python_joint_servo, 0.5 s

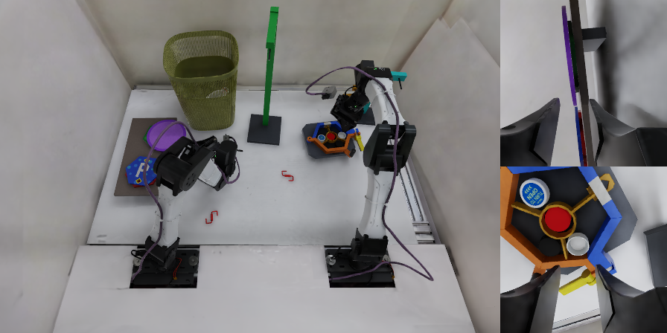R joints -4 134 132 -79 -16 -65, 471 -318 104, 14 26 -96, 89 -46 0, 39. L joints -31 124 47 56 -73 71, 398 266 66, 72 68 -12, -10 -6 -99, 30. Camera -190 44 943, 50 -1 -87, -1 -100 0
right.servo_j([-0.065, 2.347, 2.298, -1.379, -0.275, -1.132])
right.gripper.move(0.039)
left.servo_j([-0.547, 2.156, 0.815, 0.977, -1.280, 1.233])
left.gripper.move(0.030)

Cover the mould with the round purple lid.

left.servo_j([-0.532, 2.190, 0.842, 1.028, -1.321, 1.257])
left.gripper.move(0.031)
